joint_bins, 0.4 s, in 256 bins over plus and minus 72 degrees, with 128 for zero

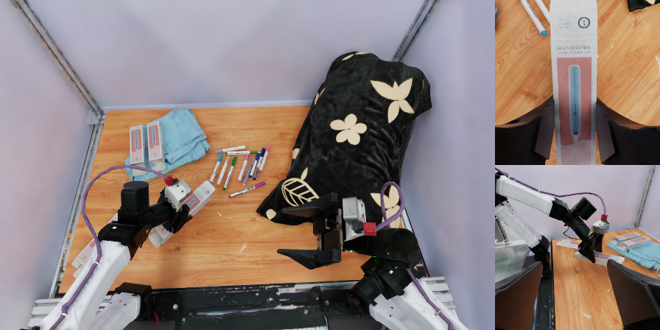R joints 33 33 27 28 -46 16, 127 -69 335, 15 96 24, 99 -15 -2, 81. L joints -7 59 31 -17 31 29, 254 196 109, 52 -60 -61, -76 -65 -1, 48. Camera -34 21 902, 49 -2 -87, -2 -100 1

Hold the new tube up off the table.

128 128 128 128 128 128 236 124 123 135 133 165 124 107
